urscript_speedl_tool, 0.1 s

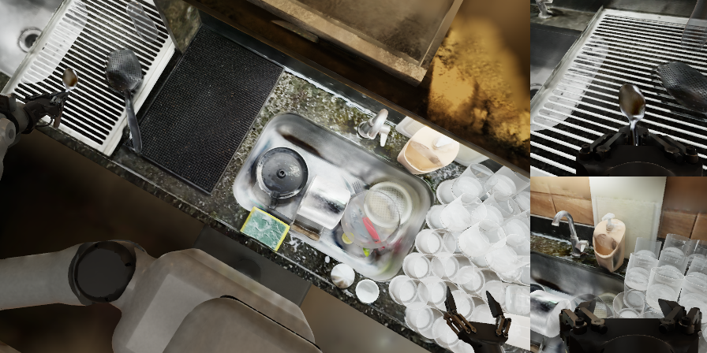R 463 868 -126, 9 59 80, 99 0 -11, 89. L -583 1017 409, 14 75 65, 98 0 -21, 11. Camera 1103, 0 99 16, 100 0 0

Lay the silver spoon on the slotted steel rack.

speedl(in_tool([0.000, 0.000, 0.000, 0.00, 0.00, 0.00]), a=5) # right
rq_move(0) # right
speedl(in_tool([0.010, 0.020, 0.008, -0.05, 0.02, 0.05]), a=5) # left
rq_move(255) # left
